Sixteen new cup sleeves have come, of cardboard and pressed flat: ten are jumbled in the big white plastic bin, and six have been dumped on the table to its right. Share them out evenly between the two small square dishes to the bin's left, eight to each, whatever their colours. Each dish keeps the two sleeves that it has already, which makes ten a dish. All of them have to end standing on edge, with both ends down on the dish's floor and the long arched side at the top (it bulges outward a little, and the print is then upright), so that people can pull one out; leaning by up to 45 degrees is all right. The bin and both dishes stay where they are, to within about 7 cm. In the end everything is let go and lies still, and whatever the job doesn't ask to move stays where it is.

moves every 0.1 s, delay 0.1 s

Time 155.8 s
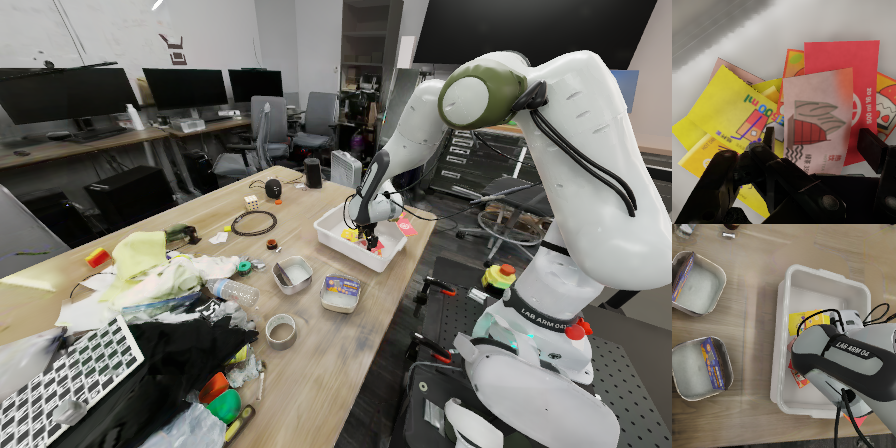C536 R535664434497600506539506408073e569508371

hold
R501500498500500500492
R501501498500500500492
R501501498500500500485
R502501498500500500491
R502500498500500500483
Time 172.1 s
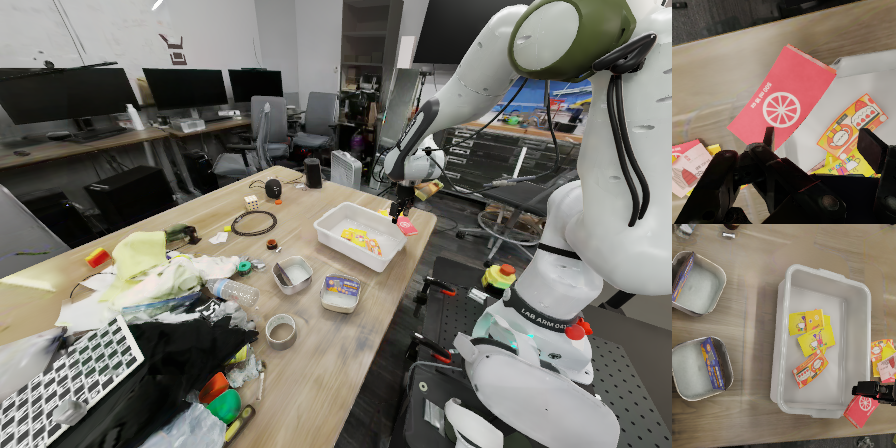C536 R566632437500600498450498413074e589486357

R474501496502428500500
R474502498502428501500
R475507499502428501500
R477511501503427501500
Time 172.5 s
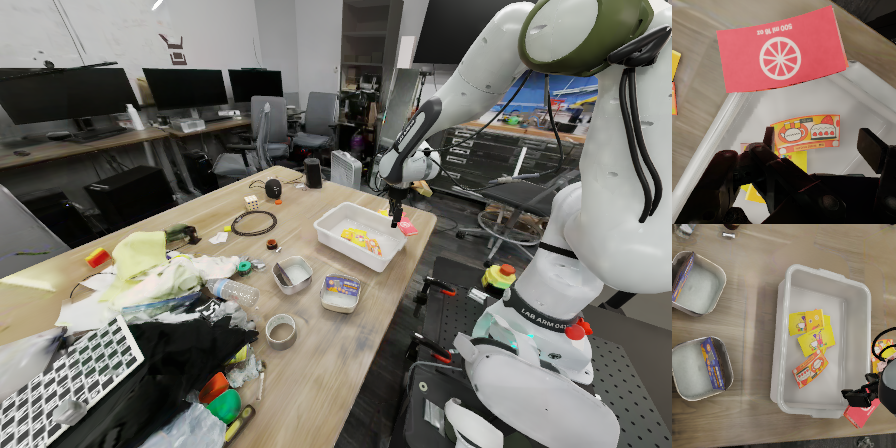C536 R558633434499600497521498402074e591486358

R479517502503427501500
R481522503503427500500
R482527504503428500500
R481532505503428499500
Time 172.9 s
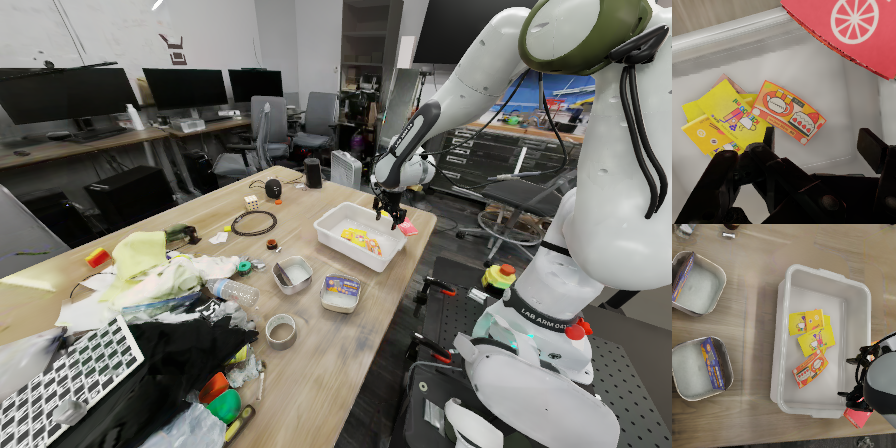C536 R553636432499600498576500435074e591487361

R482532506502433499500
R482531506502439499500
R485525507502453500500
R488521507502465500500
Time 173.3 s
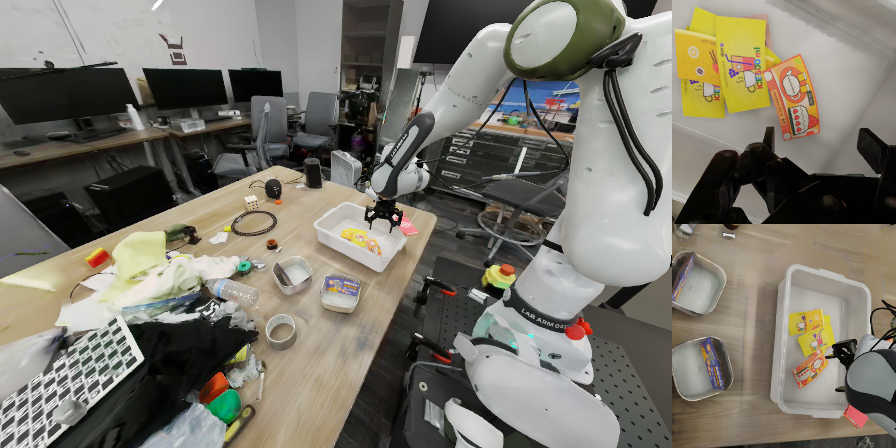C536 R548643431500600498600500496074e590490366

R492515508501479500500e501511519
R494511507501488500500e502509516
R495509508501494501500
R495508507501496501500
